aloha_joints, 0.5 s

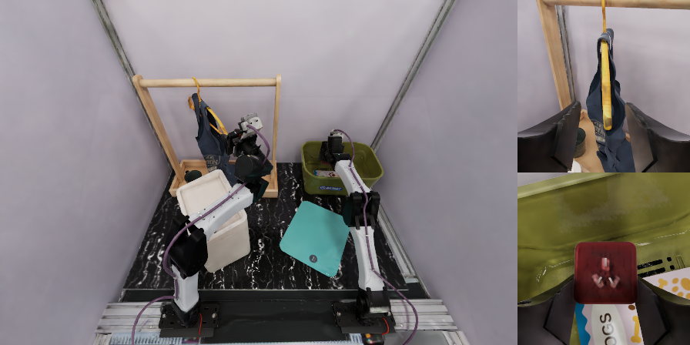R joints 2 153 148 -26 17 10, 691 -324 131, 83 -26 -50, -30 -95 -1, 57. L joints -40 108 98 62 -68 49, 447 151 468, 77 56 30, 58 -81 1, 49. Camera -115 55 869, 69 0 -73, -1 -100 -1
[-0.693, 1.893, 1.717, 1.075, -1.182, 0.854, 0.56, 0.035, 2.670, 2.578, -0.462, 0.293, 0.170, 0.66]

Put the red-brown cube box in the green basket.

[-0.692, 1.890, 1.712, 1.076, -1.183, 0.852, 0.58, 0.019, 2.751, 2.613, -0.453, 0.273, 0.197, 0.40]
